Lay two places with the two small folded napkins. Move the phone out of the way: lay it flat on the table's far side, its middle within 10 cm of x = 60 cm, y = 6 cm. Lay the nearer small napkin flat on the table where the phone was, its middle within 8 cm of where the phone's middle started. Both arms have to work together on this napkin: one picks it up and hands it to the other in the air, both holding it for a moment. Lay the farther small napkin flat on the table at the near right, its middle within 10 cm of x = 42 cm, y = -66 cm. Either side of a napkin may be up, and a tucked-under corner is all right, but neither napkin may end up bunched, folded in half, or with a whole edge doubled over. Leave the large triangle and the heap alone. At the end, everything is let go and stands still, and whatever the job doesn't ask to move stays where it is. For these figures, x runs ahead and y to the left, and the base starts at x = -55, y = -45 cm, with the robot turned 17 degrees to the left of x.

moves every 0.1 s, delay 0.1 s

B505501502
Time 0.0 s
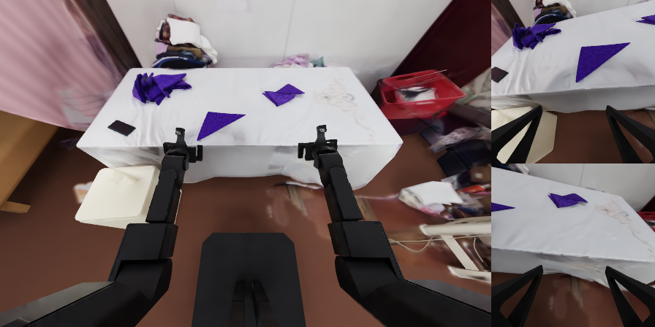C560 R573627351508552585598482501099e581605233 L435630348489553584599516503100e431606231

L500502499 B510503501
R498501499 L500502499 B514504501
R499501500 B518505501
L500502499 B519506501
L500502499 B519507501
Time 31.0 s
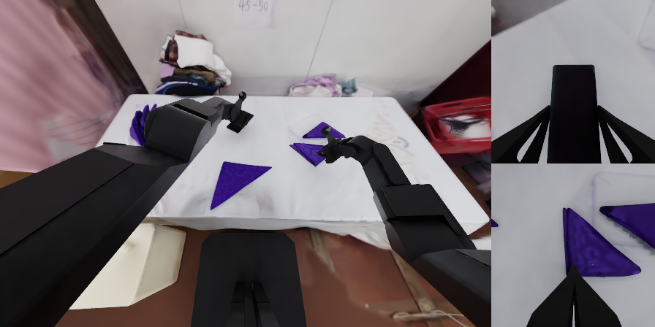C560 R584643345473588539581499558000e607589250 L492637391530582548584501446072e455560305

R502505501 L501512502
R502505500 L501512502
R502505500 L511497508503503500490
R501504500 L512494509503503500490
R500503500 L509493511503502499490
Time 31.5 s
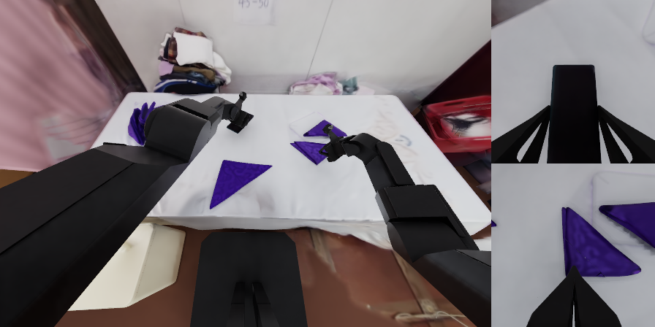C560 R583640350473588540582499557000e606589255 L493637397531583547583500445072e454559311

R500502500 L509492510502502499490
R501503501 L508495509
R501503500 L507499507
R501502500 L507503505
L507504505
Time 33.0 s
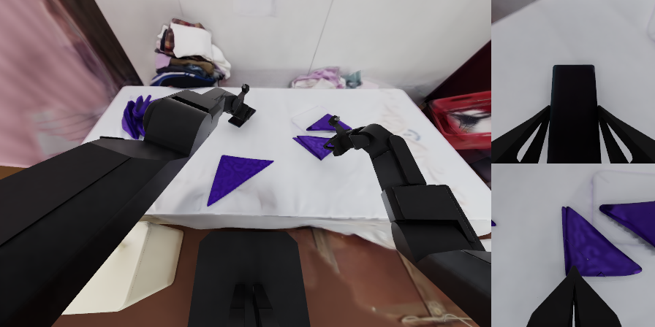C560 R584628344473587540582499557000e608588248 L495629395531583546582501443072e455556307

L507499507
L507499507
L507501506
L505508502e501515499
L503512501e500516499
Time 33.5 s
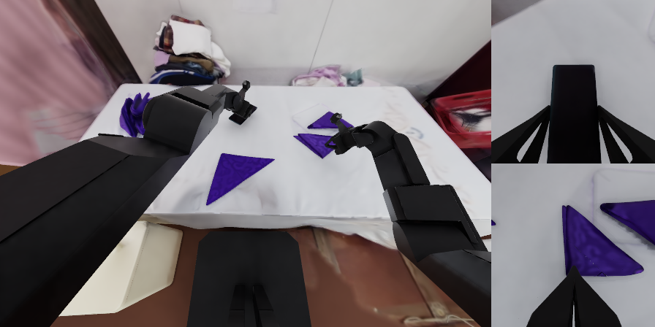C560 R587625346473588540582499557000e612587251 L500626399532582547582501443072e459555310

L505506503
R500502501e500513502 L504509501
R500504500 L504508502
R499503500 L504510502
R499503500 L501515498
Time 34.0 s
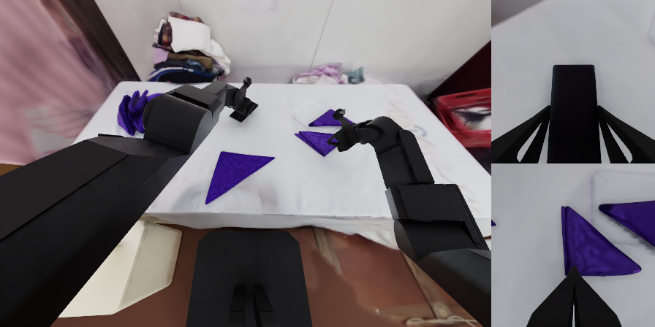C560 R584621347473587540582499558000e610587252 L498623399532582548582501443072e456554309

R500503500 L503511499
R500502500 L503510499e504503503
L503511499e504504503
L499513497498501503490
L500509501
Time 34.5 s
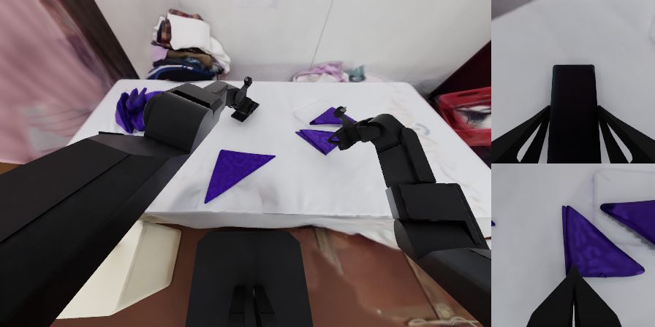C560 R587618343473587540582499557000e612587248 L503623396534581547582499443072e460553307

R502502500 L500512501
R501504499 L501510502
R501504499 L502514500
R501505499 L502513500
R501504500 L502514499e502513500
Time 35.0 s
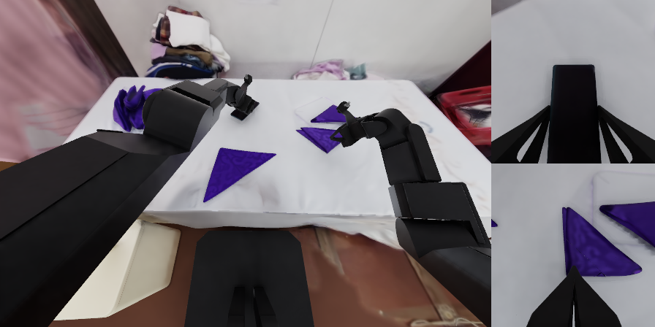C560 R584613345473587540582499557000e611586250 L500621398533582548582500443072e457552309

R501505500 L501514500
R501504500 L502514500
R501504500 L502513500
R501504500 L502511500
R500505499 L502510500
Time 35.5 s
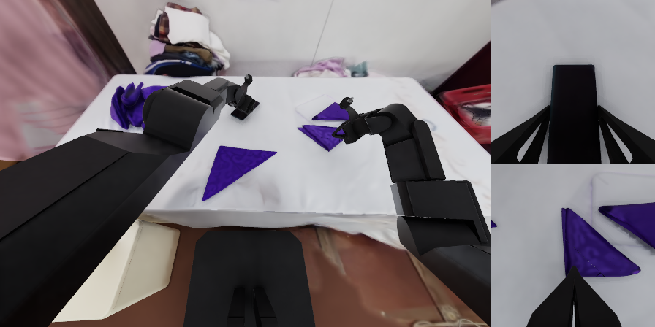C560 R589610345473587540582499557000e615585251 L504621398533582547582500443072e462552309

R501503499 L502509500
L502508500
L502505500500501501526
L501503499500501501526
L500503499500500501523
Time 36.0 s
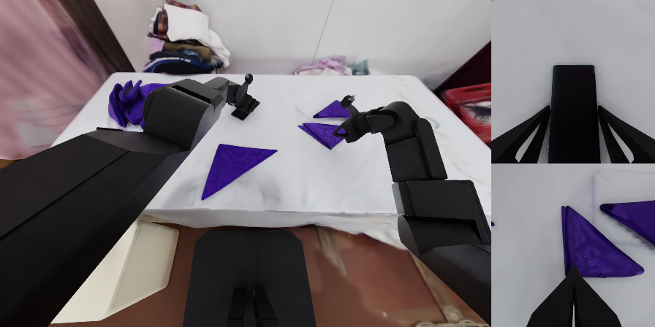C560 R581605343473587540582499557000e607582249 L497616397533581549582501443092e454548307

L499507497499500501506
L499507496
L499507496
L499505497
L500504498
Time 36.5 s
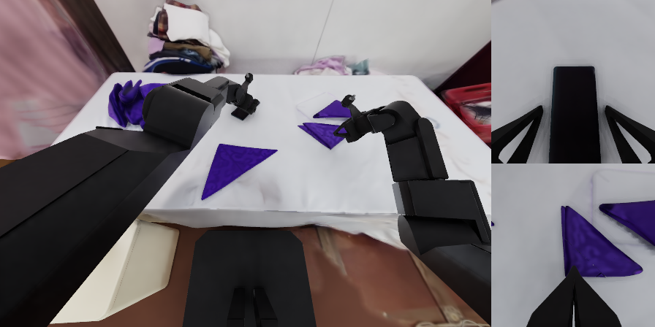C560 R581605343473587540582499557000e607582249 L497617397533581548582501443097e454548307

L500503498
L500503498
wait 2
L500498500e499501500
L502492502e497506498
L505482505e495512495
L506473507e491519493
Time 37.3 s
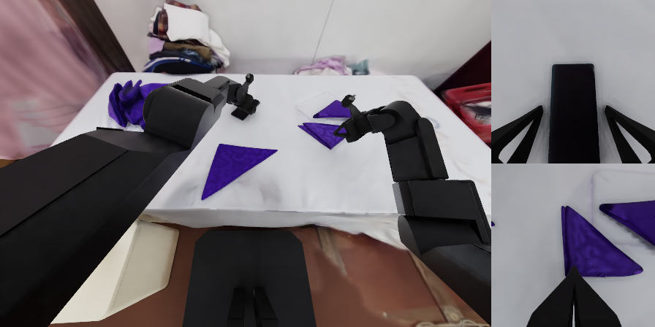C560 R581605343473587540582499557000e607582249 L498616396531583546581502442097e454550306

L503466507503500497500e489522491
L496463506504499498500e486522490
L492463505504498498500e485520490
L492469502505500499500e488517491
L494478501504500499500e491512494
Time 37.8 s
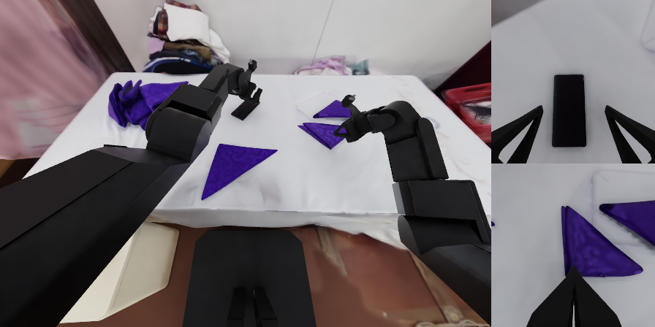C560 R581605343473587540582499557000e607582249 L499602396532583546581501442097e451558303

L494488502503499499500e493507496
L493495502
L493498501
L493499501
L493499501
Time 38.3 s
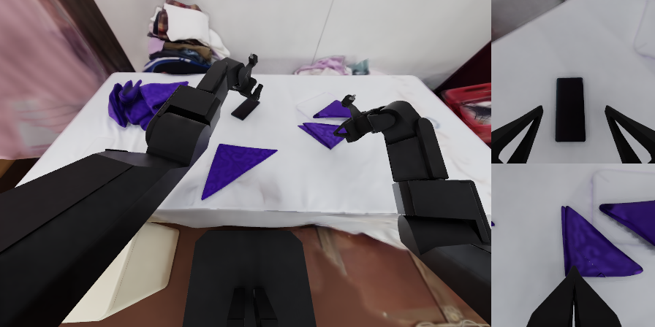C560 R581605343473587540582499557000e607582249 L499600396533582548581502441097e450560302

L493499501
L494499501
L497499500
L500498500
hold
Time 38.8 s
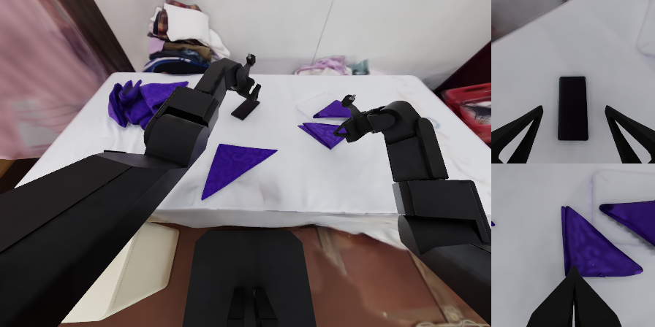C560 R581605343473587540582499557000e607582249 L498600396532581549582502442097e449561301

hold
hold
R499498504500506500514 L501495495502504498500
R500497508500512500507 L501491490505508496500
R496495511501514501508e496501504 L498487488509510496496
R491495512501516502500e495501506 L498484487510511496500
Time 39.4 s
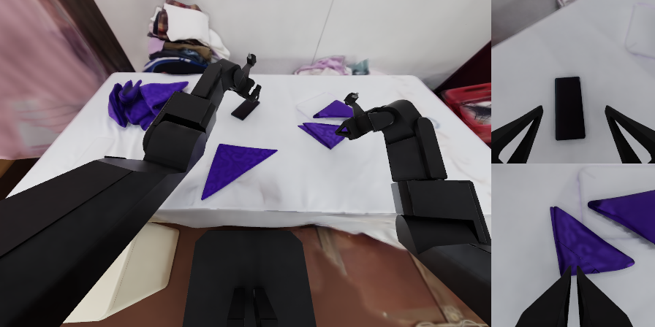C560 R584604346479587545591501541007e605583250 L498598392541577549575502434096e446565298

R492496511500515499508 L500480487511512495495
R492492513501516500507 L502478486512512495500
R487492515501516502510 L501481486511512495500
R489491516502516502507e488501516 L501483485511513495500e479505492
R492492516502516502510e491497517 L500484485510512496495
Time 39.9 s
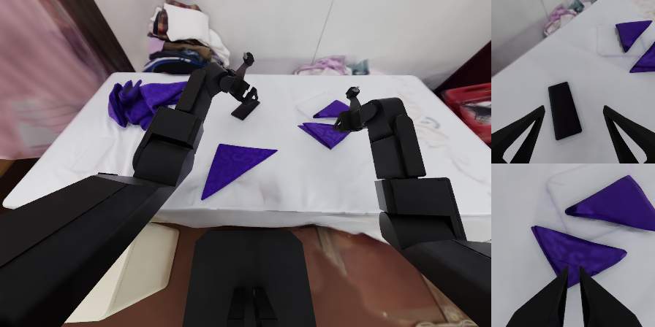C560 R584603352495587549600502507019e599586254 L500589384561561550559507420091e437572293

R492493514501515499507 L499486483510512498495
R492494515500516501510 L504488482510513496494
R485497516500515503507 L505489481510513497500
R490499516500516501510 L502491482510513497500
R492500515499517501507e484495522 L502492482510513497500
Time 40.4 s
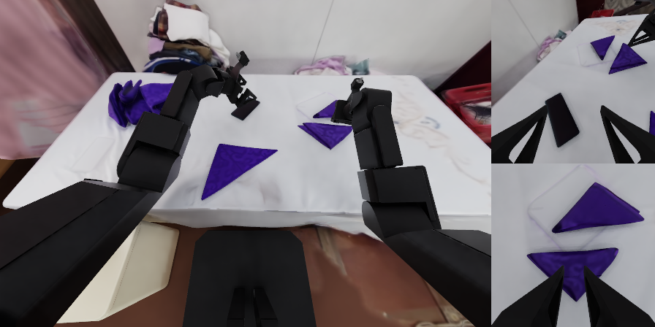C560 R585600358513586549596501474033e591586263 L501581375578545544540519410083e429573290

R490500515499517502511e484493524 L501497483509512498495
R492499515499516500509 L502498482510513497495
R490501515499516501512 L502499483509513498495
R489503515499516501509 L502500483509513498500
R491503516499516501512 L503498484510513497500
